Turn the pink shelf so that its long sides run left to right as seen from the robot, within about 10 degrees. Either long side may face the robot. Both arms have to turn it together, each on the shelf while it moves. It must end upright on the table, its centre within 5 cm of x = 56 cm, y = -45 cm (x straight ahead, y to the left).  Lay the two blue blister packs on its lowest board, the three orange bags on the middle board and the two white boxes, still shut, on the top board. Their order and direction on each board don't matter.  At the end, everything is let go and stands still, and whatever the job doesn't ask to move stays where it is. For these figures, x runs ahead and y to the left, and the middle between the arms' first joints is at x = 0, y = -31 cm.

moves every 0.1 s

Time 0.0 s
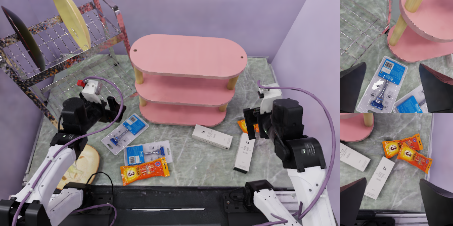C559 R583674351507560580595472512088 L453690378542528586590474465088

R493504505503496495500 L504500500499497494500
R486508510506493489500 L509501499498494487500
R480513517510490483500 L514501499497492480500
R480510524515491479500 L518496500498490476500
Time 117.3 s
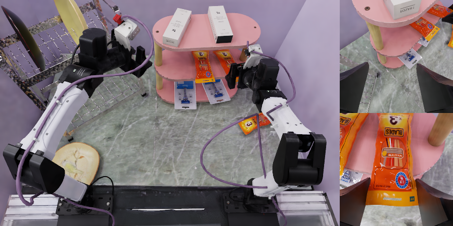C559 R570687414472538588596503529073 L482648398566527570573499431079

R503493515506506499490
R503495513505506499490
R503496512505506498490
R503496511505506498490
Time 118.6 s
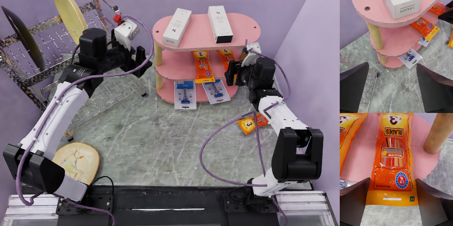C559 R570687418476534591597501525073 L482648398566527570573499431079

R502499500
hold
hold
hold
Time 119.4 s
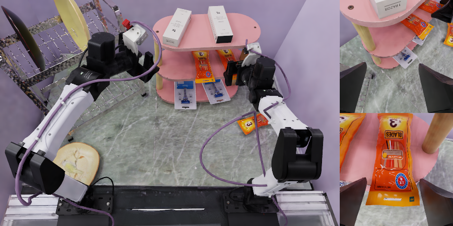C559 R571687418477534591597501524087 L489652395569528567569499428086

R500497500 L534532497497501502500
R500497500 L534535500498501503500
R500498499 L526531502498500502500
R500497499 L525532502497500503500
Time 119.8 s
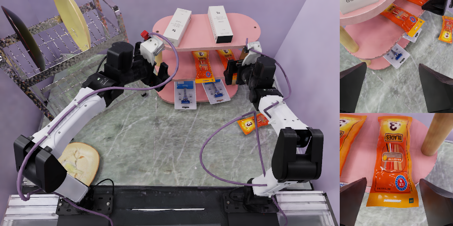C559 R571686418477533592597500524087 L499660392571532563567500425086

R500496498 L526531501497499503500
R500493498 L531534499497500503500
R500495498 L527532498497500502500
R502494488 L526535499497500503500
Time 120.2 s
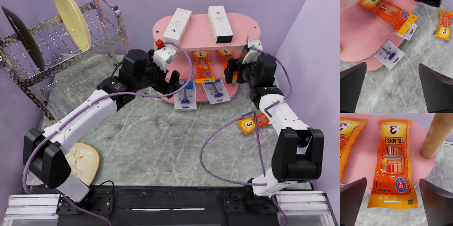C559 R571684419477533592597500524087 L508667390571536560565500424086

R504494479 L525534500497500503500
R506490470 L531536499497500503500
R505492472 L526532498497500502500
R508502467497501500500 L525535498497500503500
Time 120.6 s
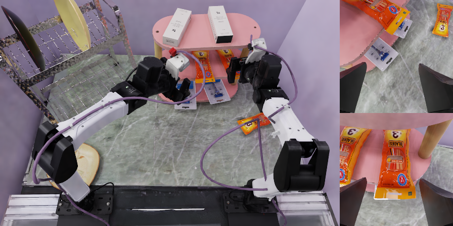C559 R571676414477529593597499524087 L517676388572539558563500422086

R512513465493502500500 L525535498497500503500
R514520459490503500500 L530537498498500503500
R511517466491502500500 L525533498498500502500
R512508475490504499500 L526533498498500502500
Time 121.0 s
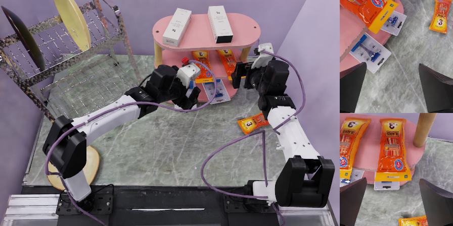C559 R574674405480531593598500521087 L525685386571543555561500421086

R513504484487507499500 L526532499498500501500
R517500489484510499500 L530535499498500502500
R516495493487510499500 L526531499
R517495493486511499500 L527529499499501501500
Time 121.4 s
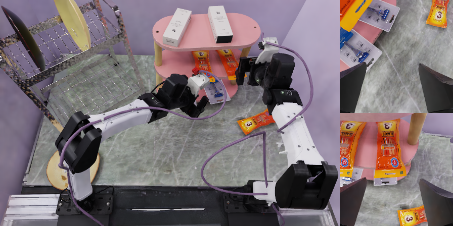C559 R577668403486537592599500515087 L532696384571548552559500419086

R518501491483511500500 L529522501
R520500490481512500500 L535521502502501498500
R517502490484510500500 L531516502
R514510490487508500500 L532517502501501498500
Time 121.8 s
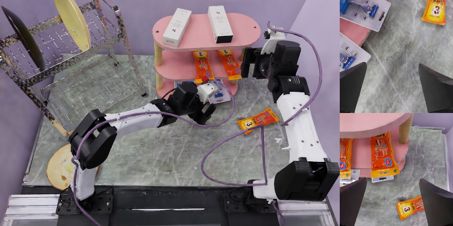C559 R580662403493545589600500507087 L540706382571550549557500418086

R510518490489506500500 L532516503502500498500
R508520493491504500500 L538518504502501497500
R506516496494503500500 L532516503502501497500
R506512497496502500500 L532519501501501497500
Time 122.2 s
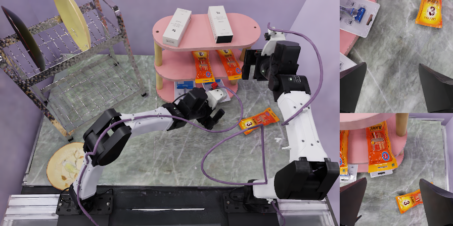C559 R581664401496549587600500505087 L549713381572551547555500416086

R505510498496502500500 L533518503502501497500
R505510498496502500500 L540517505503501495500
R503509498497502500500 L534514503503501496500
R502506499 L536514502503502495500
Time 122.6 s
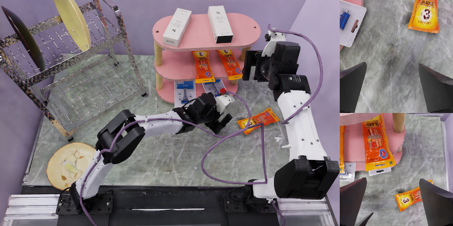C559 R582666401497552585600500503087 L558720380574550546552500415086

R501503499 L539510503504503493500
R500503499 L547506507505503490500
R500503499 L538504505504503492500
R500503499 L538497503504504491500
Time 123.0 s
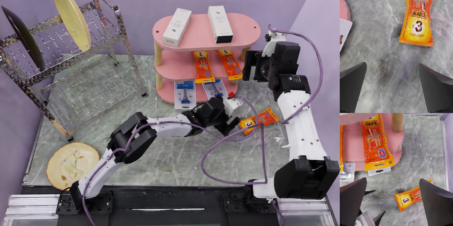C559 R583666401498552585600500503087 L568724381577545545550500413086

R499502499 L539487503505504490500
L544479505506505488500
L541480503506505488500
R499497500 L534491499504505492500
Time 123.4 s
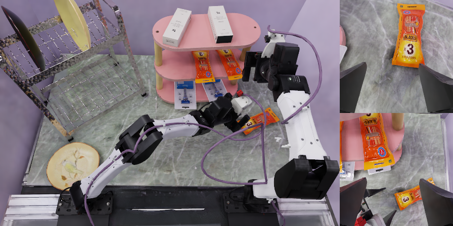C559 R583667401498553585600500503087 L580719383582535545548501412086

R499497500 L527500497502505495500
R499497501 L523504497501505497500
R499497501 L519506497500504498500
R499497500 L516507496500504499500
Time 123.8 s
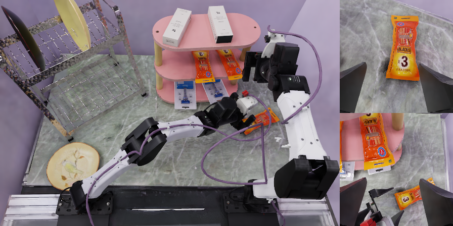C559 R583667401498553585600500503087 L586718383585530543545500411086

R499497500 L514507495500504500500
R500497500 L513508495499503500500
R499498500 L512509495499503500500
R499498500 L512510495499503501500
